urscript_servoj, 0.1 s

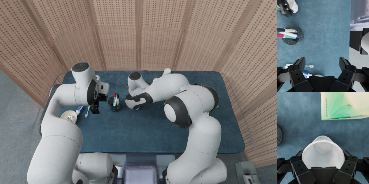R joints 8 26 23 -123 -17 146 -15, 480 47 64, -1 0 -100, 22 -98 -1, 67. L joints 7 -41 -6 -153 -6 111 50, 324 245 310, -3 -3 -100, -100 1 3, 72. Camera -98 -4 1145, 53 3 -85, 4 -100 -1
servoj([0.1406, 0.4569, 0.4022, -2.1507, -0.2917, 2.5490, -0.2606]) # right
rq_move(54) # right
servoj([0.1288, -0.7104, -0.1125, -2.6744, -0.1065, 1.9338, 0.8807]) # left
rq_move(38) # left

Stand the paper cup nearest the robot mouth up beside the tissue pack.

servoj([0.1556, 0.4731, 0.3864, -2.1381, -0.3145, 2.5556, -0.2406]) # right
servoj([0.1372, -0.7249, -0.1163, -2.6905, -0.0942, 1.9712, 0.8747]) # left
